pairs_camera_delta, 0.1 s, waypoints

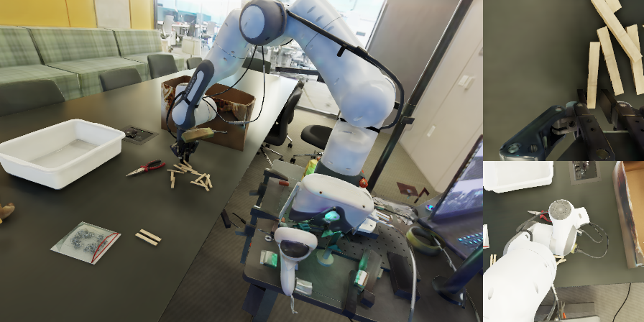R -264 -6 1080, -16 85 51, -73 24 -64, 20. Camera 599, 16 -85 -51

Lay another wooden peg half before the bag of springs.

position x=+0 y=+0 z=+0 grip=-20
